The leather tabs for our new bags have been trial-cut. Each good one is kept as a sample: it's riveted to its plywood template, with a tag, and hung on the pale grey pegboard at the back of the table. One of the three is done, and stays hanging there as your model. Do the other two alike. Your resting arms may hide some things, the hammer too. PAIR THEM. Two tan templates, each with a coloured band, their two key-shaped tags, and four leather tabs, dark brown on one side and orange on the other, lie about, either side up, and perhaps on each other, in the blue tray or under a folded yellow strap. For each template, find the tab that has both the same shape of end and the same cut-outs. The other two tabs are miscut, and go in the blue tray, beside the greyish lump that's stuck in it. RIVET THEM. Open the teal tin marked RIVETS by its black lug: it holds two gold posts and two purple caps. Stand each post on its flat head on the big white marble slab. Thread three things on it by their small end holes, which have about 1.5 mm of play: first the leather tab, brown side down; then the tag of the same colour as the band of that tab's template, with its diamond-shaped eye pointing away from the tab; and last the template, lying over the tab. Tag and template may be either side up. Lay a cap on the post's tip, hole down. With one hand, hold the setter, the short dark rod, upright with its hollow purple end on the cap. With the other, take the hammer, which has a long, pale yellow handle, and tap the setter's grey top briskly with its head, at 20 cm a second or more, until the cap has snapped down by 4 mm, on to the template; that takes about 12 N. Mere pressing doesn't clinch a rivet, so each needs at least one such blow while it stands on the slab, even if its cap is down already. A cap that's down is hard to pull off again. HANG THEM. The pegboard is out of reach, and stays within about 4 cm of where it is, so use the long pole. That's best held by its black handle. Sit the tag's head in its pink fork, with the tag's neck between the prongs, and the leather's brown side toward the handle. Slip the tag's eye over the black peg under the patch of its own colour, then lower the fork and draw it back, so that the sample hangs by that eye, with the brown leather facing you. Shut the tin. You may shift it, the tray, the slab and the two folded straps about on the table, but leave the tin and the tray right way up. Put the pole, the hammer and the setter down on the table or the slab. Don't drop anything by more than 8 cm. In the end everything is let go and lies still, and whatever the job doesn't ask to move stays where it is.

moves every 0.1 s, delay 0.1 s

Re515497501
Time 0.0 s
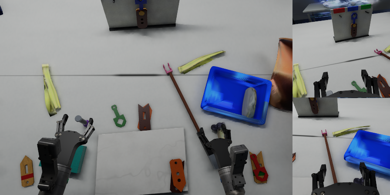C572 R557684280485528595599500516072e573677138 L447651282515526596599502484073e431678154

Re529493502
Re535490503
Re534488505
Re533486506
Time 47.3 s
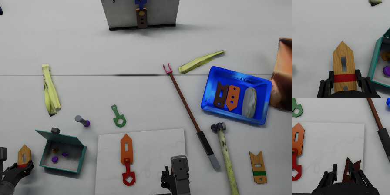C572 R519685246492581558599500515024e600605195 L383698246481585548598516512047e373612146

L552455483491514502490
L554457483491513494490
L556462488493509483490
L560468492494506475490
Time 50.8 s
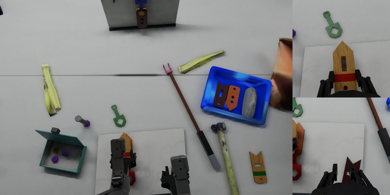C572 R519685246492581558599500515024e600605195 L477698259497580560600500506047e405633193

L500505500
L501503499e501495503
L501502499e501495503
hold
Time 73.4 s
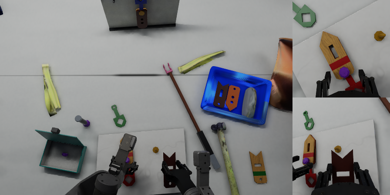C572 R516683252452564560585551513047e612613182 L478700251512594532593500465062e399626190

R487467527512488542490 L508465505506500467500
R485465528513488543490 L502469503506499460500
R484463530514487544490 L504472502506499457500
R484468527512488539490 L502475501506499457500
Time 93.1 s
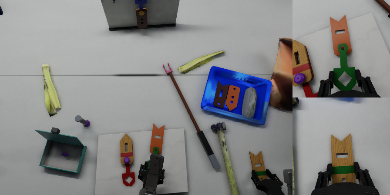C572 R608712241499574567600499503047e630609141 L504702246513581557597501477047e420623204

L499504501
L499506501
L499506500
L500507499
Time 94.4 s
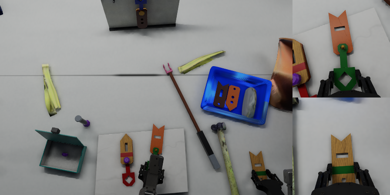C572 R608712240499575566600499503047e630609141 L503706246512581557597501477048e422621205

R481472509 L500499500500500500509
R461467519503502500490
R442470523503501501490 L500491500
R437475523 L499481500
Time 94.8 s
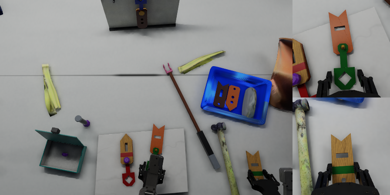C572 R596704243502576565600498500047e629610143 L503705246512582556597501477056e420619204

R435476524502501501490 L477474503502499499500
R435476525502502501490 L455474504504499499500
R434477525503501501490 L439480505504499499500
R435478524503501501490 L435484503504499499500
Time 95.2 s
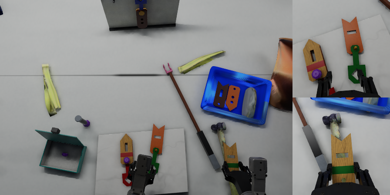C572 R571697251504576565600498496047e624618159 L489695248514579560597501477056e407614197

R435481523502503501490 L431487503504499499500
R436483524502504501490 L432488502505499499500
R434491519503504501490 L430491502505498499500
R435499514503504501490 L431494502504498499500
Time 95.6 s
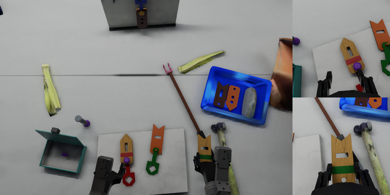C572 R545693258508575566600498491047e611627179 L462690249515574566597501477056e386610177

R443506507501503501490 L430499503505497499500e467506433
R454509503500504501490 L430503503506497499500e475508435
R471506502501503501490 L431514502506497498500
R482502501e483495514 L432521504507497498500
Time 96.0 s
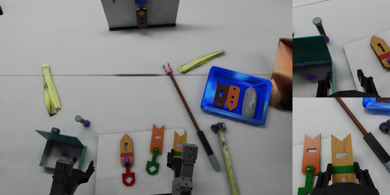C572 R525696259509575566599499487047e596633191 L435690252516566574598501478056e375610155

R495500502e492487511 L442527501505497499500
R498494506 L452527500504497499500
R501494506 L470520500
R500496504 L479514499501499500500
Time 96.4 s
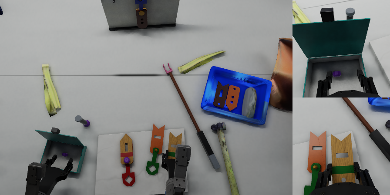C572 R524697259510575566599499487047e593631194 L416699253515561578598500481056e373611146

R501496504e498489506 L492506500
R500496504e498489506 L496504498
R501495504 L499501498
hold
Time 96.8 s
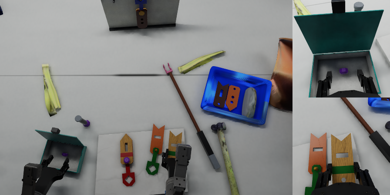C572 R524696260510574566599499486047e593629195 L414700253515559579598500481056e373611146

hold
hold
hold
hold
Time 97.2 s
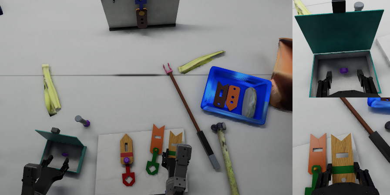C572 R524696260510574566599499486047e593629195 L414700253515559579598500481056e373611146

hold
hold
hold
R490500505 L500506502500500500474
R480500511499501500490 L501512504500500500474
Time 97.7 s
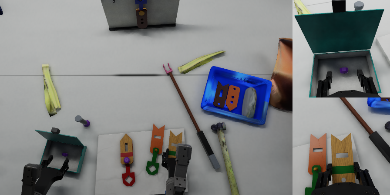C572 R523697260510574566599500486047e590629197 L414701253515559579598500481048e373611147

R470499517 L502517506500500500483
R466499520e463490519 L501519506
R471504517e467488517 L500517505
R480505516 L500514504
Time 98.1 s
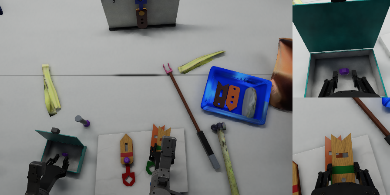C572 R510697266510575565599500486047e580628201 L414707256515559579598500481031e374613152

R491508508 L501510503
R497507501 L501507502
R501505499e496492503 L501503501
R500503500e497491504
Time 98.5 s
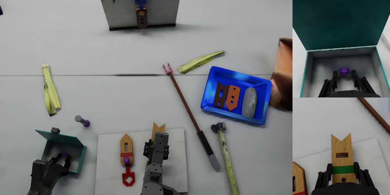C572 R508700268510576565599500485047e575627203 L415710256515559579598500481031e375614155

R500498503
hold
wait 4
R500503500499501500490
R500505500
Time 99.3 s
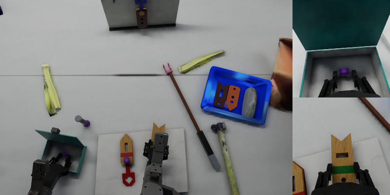C572 R508700269511575565599499485047e574625204 L415710256515559579598500481031e375614155

R500507499
R500509498e497493503
R500508498e496491503
R501504502
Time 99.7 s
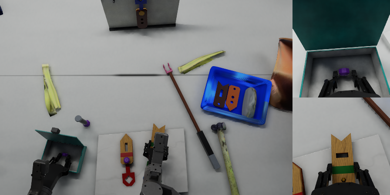C572 R508703268511576565599499484047e573625205 L415710256515559579598500481031e375614155

R500506501
R500506499
R500504498
R500502499e499496501
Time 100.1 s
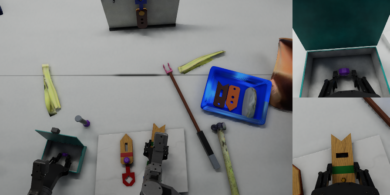C572 R508704268511575565599499484047e572624205 L415710256515559579598500481031e375614155

R500502499e499496501
hold
hold
hold
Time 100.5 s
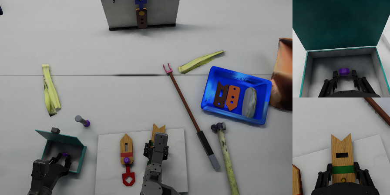C572 R508705268511575565599499484047e572624205 L415710256515559579598500481031e375614155

hold
R500501500500500501514 L500501501500500500470
R500500500500500500510 L500501502500500500470
R501500500500500500508 L500501501500500501480
L500501500499500500480
